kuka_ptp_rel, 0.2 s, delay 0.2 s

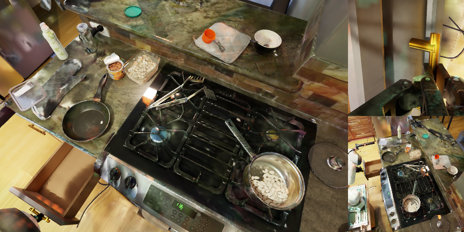R joints 60 45 39 -122 -83 112 65, 48 506 77, 64 2 -77, -77 -5 -64, 11. Camera 319 41 987, 42 21 -88, 49 -87 3

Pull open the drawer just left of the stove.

PTP_REL {A1 -0.39, A2 0.34, A3 0.64, A4 0.14, A5 -0.16, A6 -0.30, A7 0.05}
GRIP(28.7)
